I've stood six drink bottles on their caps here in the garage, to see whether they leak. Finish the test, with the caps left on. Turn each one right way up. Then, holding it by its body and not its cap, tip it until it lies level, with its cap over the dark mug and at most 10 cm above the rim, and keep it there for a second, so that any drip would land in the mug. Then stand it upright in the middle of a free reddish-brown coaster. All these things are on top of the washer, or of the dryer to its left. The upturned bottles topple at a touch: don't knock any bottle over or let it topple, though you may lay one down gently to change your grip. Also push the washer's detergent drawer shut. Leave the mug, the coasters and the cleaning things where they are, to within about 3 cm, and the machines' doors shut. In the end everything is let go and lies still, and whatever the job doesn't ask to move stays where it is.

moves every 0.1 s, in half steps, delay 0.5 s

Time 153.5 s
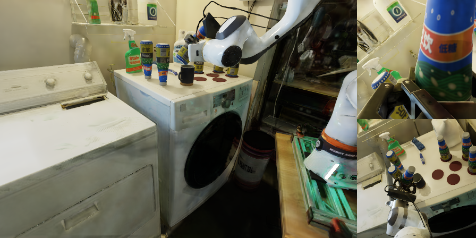C530 R517527480469501595580555526066e634462384

R524490492504500487490
R520490491
R518490489
R518492491
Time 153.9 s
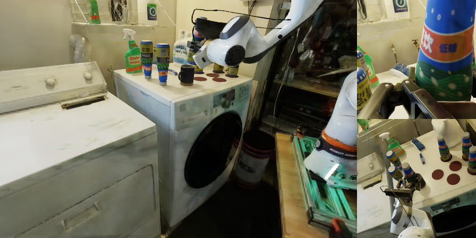C530 R523526484471500596595509529066e636462384

R518492491
R516492491
R514494492
R509496495
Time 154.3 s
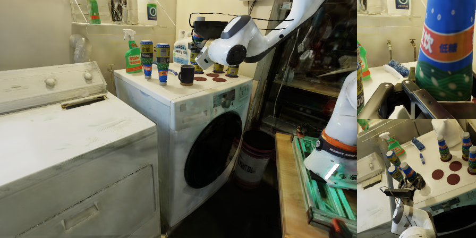C530 R525526485471501596596498529066e636462383

hold
hold
R498504502
R495504503
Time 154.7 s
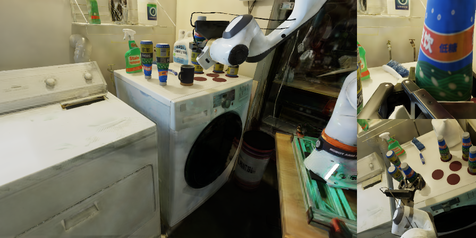C530 R526526484471500596596498529066e638461382

R495504503
R495504503
R496504501
R496504501
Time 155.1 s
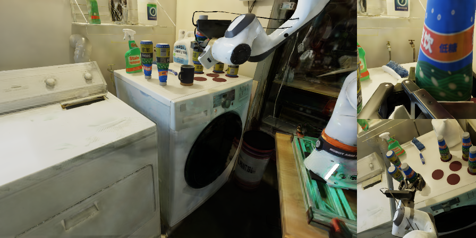C530 R527525483471500596596498529066e639461381

R496504501
R496504501
R496502501
R496500501
R496498501
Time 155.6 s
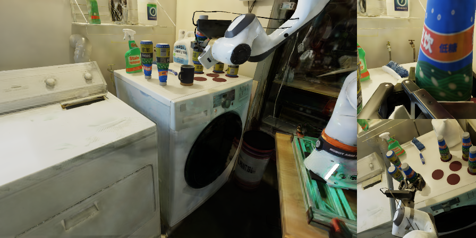C530 R527525484471500596596499529066e639461381

R496498501
R498498502
hold
hold
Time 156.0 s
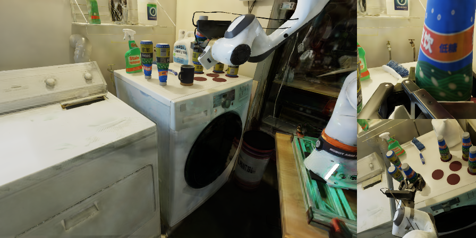C530 R527525484471500596596499529066e639461382

hold
hold
R503502505504500489490
R509504508508500479490
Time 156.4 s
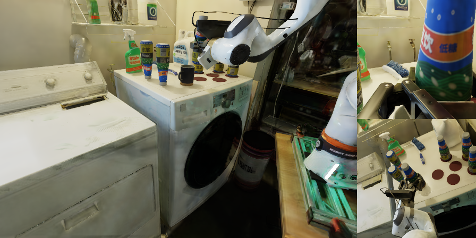C530 R527525484471500596596499529066e639461382

R517512521517500450490
R525518533523500425490
R531524542531500404490
R535530547535498392490
R536534549536498384490
R538536551537498381490
R538538551537498379490
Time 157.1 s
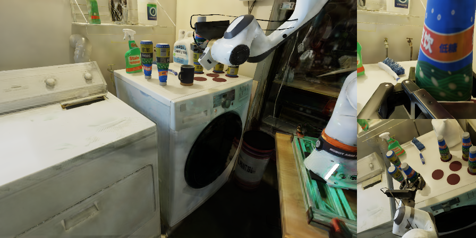C530 R528526486472501596595487528066e638461382

R536538549537496379490
R533534544536496388490
R530532538532496398490
R522522526526496421490
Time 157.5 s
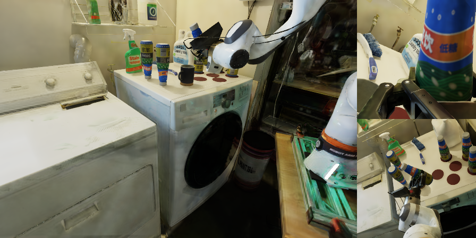C530 R533530493473500596576438521066e636462385

R515516517521496439490
R509506506515496462490
R506500501510496475490
R505496497507498485490
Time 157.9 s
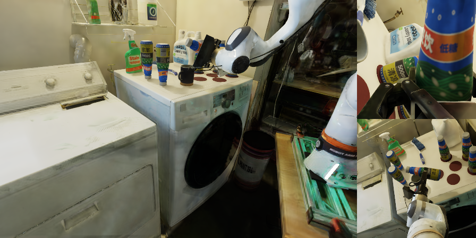C530 R539535501473500596530405508066e634463388

R505494497506498489490
R505494497506498491490
R505494497506498491490
R505494497505498493490
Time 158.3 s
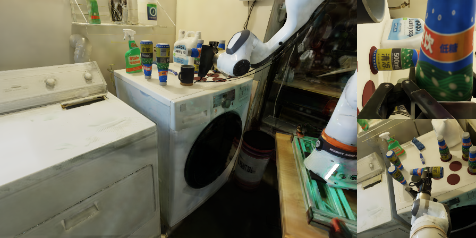C530 R541538504472500596504400501066e633463390

R505496497505498495490
R505496495
R503496494
R501496494
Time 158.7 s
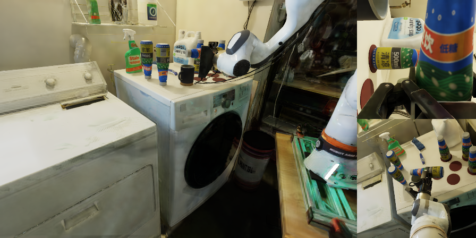C530 R541538505472500596501400500066e633463390

R501494494
R503496496
R502496498
hold
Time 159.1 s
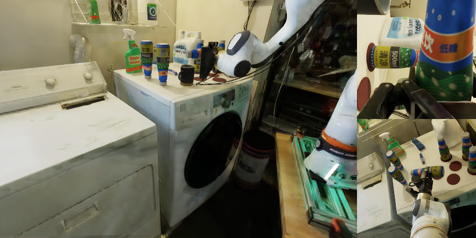C530 R541538505471499596498400498066e633463390

hold
hold
hold
hold
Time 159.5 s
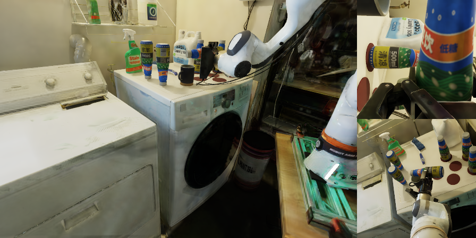C530 R541538504471498596498400497066e634463390

R508496522494502521490
R519492544489504541490
R533486581479508574490
R542484611473510597490
R546490632470510613490
R544498644469510620490
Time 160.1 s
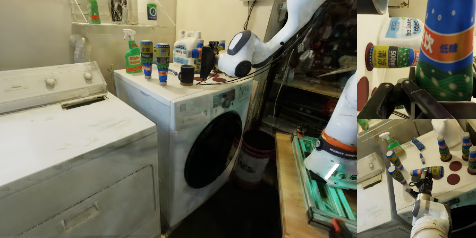C530 R542537504471498596499400497066e634463390

R540510645470508625490
R536520642470508625490
R533534636473508621490
R530546631475510620490
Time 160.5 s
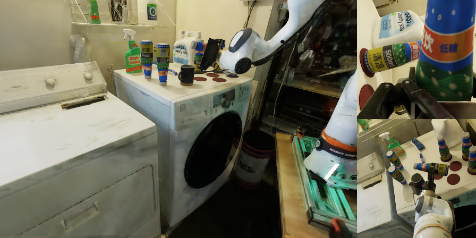C530 R548534513477497597532405504066e634463391

R523570616480508606490
R515592602484508595490
R500608571487504565490
R490614547491500539490
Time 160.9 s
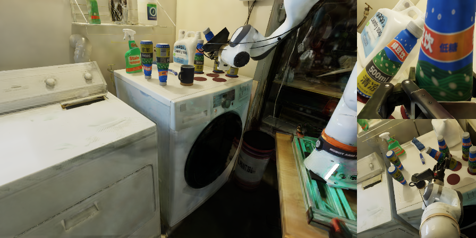C530 R558533531485497599580441511066e632465398

R483594528497498518490
R483574517499498508490
R483550513499498506490
R482536513501498508490
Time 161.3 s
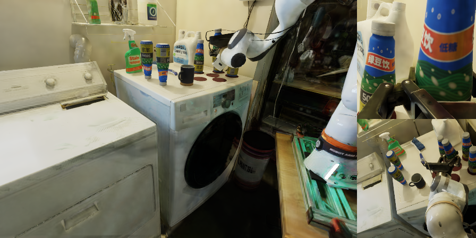C530 R564541545491500600599487509066e628469406

R483522513501498508490
R485518514501500508490
R486514512501500508490
R486514512501500508490
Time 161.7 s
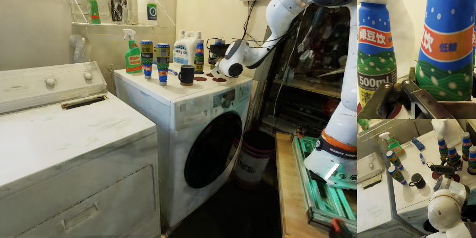C530 R564554548491502600599495509066e624474412

R486514512499500508490
R488514512498500510490
R488514510499500508490
R492512509
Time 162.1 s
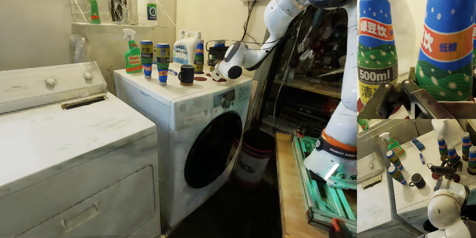C530 R564556548491501600599494509066e623475413

R497506506
R502504502
R502504500
R502504498
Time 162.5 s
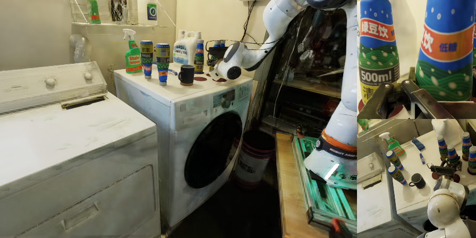C530 R563556548491501600600497509066e622475414

R502504498
R502504498
R502502498498500500522
R502502498498500500522
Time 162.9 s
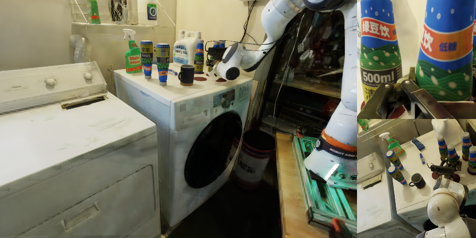C530 R562557550491500600600498509066e621476415

R503498482498500500522
R502494468500500500515
R506486432500500500505
R513476399
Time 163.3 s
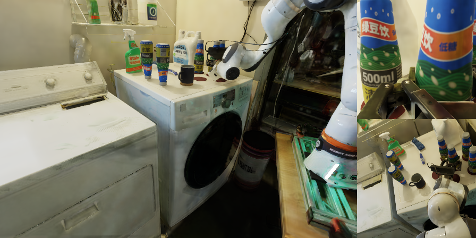C530 R562557550491500600600499509066e621476415

R509462355500504514500
R502454324497506530500
R482450310490508557500
R466450309484510578500
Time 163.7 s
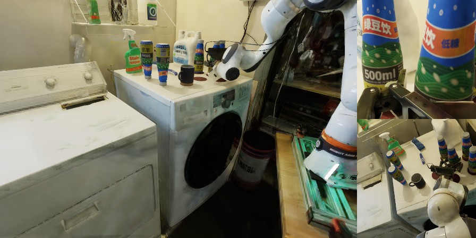C530 R561558548490501600600499510088e621476415

R455452326481514596500
R448456343480516604500
R441464360481518610500
R437470373481520612500
